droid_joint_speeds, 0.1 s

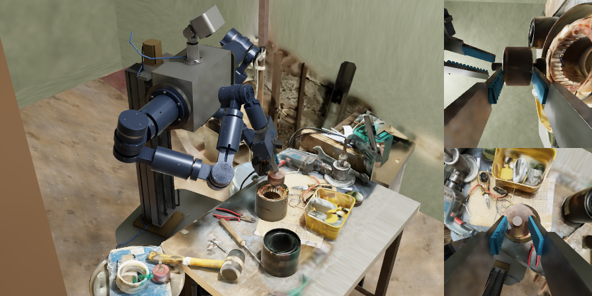R joints 163 -112 33 93 47 -122 -106, 443 -65 220, 34 14 -93, 27 -96 -5, 30. L joints -60 -104 152 -107 58 14 65, 427 -40 164, 72 -70 -2, -2 0 -100, 37. Torso joints 516. Base. Head 5 58. Camera 950 -1453 1295, -38 73 -56, 89 46 0

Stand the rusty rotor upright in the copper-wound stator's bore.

[-0.03, 0.00, 0.00, 0.00, -0.02, 0.00, -0.01, 0.69, 0.00, 0.00, 0.00, 0.00, 0.00, 0.00, 0.00, 1.00, 0.000, 0.000, 0.000, 0.00, 0.00, 0.00]
